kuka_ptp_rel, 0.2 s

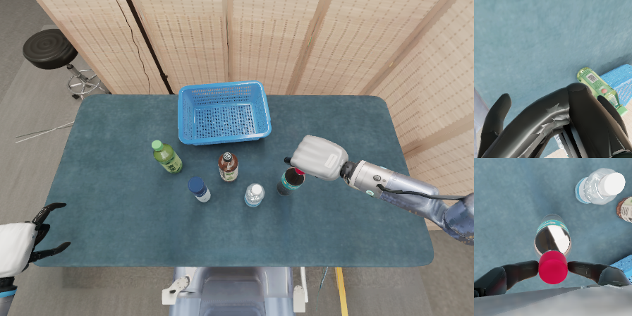R joints 35 -58 49 -87 -3 -26 -110, 448 -181 237, 0 -1 -100, 42 91 -1, 31, tips -10 99 111, -25 128 133, -27 83 82, -42 84 70, -57 82 62. L joints 1 -63 1 -93 88 90 4, 280 445 195, 43 -42 -80, 89 4 46, 95, tips 21 74 135, 32 156 133, 32 80 80, 45 82 66, 61 82 59. Camera 264 -8 740, 38 1 -92, 4 -100 1

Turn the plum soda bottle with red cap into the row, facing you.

R: PTP_REL {A1 -0.03, A2 -0.70, A3 -0.17, A4 0.34, A5 -0.28, A6 0.00, A7 -0.40}
R: GRIP(0.0)
